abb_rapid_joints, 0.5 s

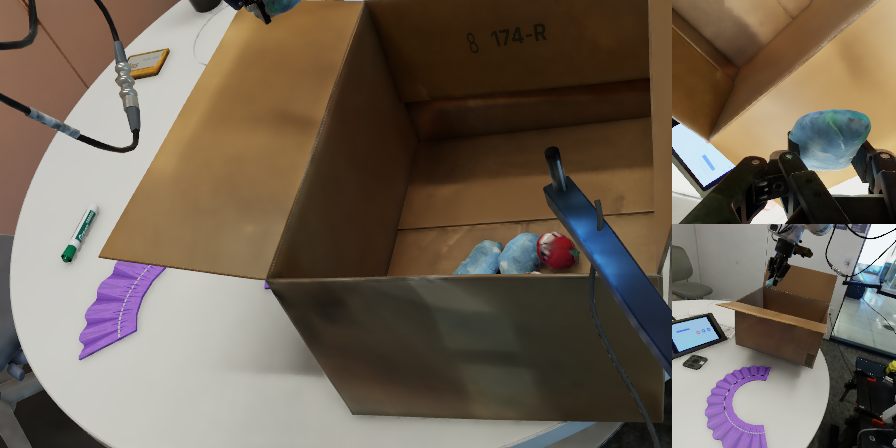R joints -22 21 17 -89 9 118 -63, 702 -46 401, 17 21 -96, -79 62 0, 41. Camera -4 -561 871, 56 48 -67, 31 -88 -36
MoveAbsJ [-22.4,20.5,16.8,-89.2,9.1,117.9,-63.2], vmax, fine, tool0;
g_MoveTo 41.1;

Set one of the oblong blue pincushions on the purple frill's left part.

MoveAbsJ [-18.8,16.3,19.0,-93.7,9.0,117.5,-60.5], vmax, fine, tool0;
g_MoveTo 1.0;
